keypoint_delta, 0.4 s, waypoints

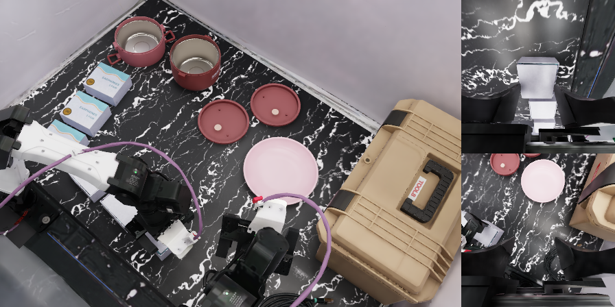R 81 946 277, 17 63 76, 97 1 -23, 92. L -138 1067 343, 23 95 -23, -72 0 -70, 77. Camera 1131, 3 89 45, 100 -3 0

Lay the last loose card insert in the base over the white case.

R500500500496500501504500499 L498501498504500504498500497
